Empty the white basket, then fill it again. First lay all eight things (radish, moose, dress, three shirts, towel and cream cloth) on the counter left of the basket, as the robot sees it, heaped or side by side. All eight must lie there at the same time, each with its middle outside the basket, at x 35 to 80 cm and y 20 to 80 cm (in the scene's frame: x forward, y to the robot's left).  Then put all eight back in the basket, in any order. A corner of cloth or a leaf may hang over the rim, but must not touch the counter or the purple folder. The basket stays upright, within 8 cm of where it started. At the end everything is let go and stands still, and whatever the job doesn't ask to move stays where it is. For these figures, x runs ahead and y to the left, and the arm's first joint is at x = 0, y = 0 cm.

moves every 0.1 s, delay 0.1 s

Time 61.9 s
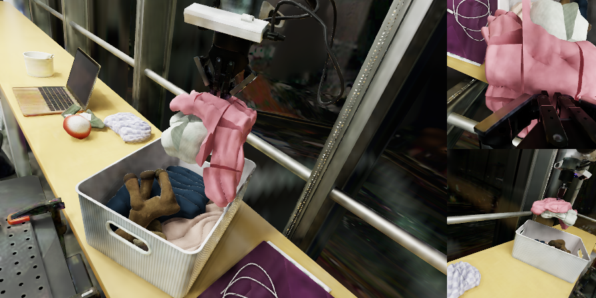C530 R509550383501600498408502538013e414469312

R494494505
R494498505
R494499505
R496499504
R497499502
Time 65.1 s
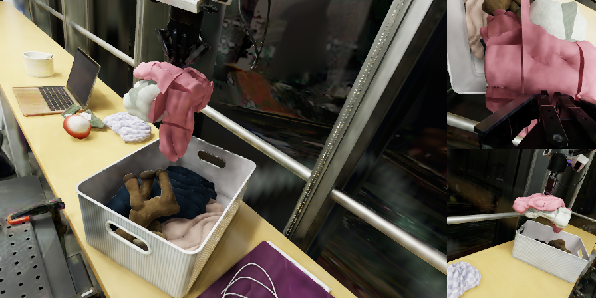C530 R478548414497600502410497543012e407469319

R484502533498505497490
R482502538498505497490
R488502532498505497490
R487504534498505497490
R486504535498505497490
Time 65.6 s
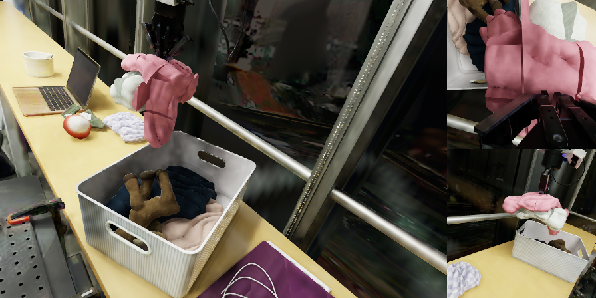C530 R470548423498600502411497546012e406470322

R482505538497505497490
R487504532497505498490
R486509533497505498490
R486514534497506498490
R484519537497506497490
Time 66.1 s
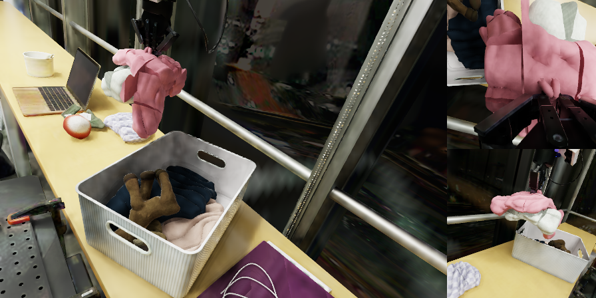C530 R460550434498600502413497548012e405473327

R489517531497505497490
R490524529498504497490
R493530527498504497490
R493537528499504497490
R497531525499504497490
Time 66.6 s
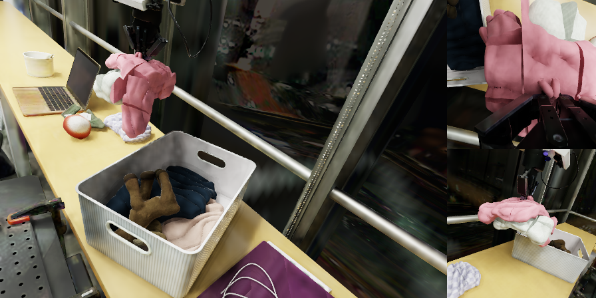C530 R452559442497600500414497551012e406477333

R499536522499503496490
R502541518500503496490
R503547516500502496490
R504540512500502496490
R505542510499502496490
